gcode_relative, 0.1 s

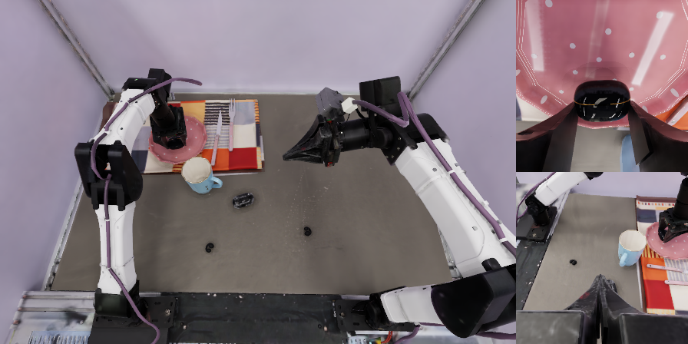R 291 -68 324, -12 98 -14, 99 12 0, 0. L 496 272 49, 16 1 -99, 23 -97 2, 54. Camera 12 -10 801, 45 1 -89, 1 -100 0

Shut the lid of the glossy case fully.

T2 G91 G1 X-0.1 Y0.0 Z-3.5 A0.0 B0.1 C0.1 S34.7
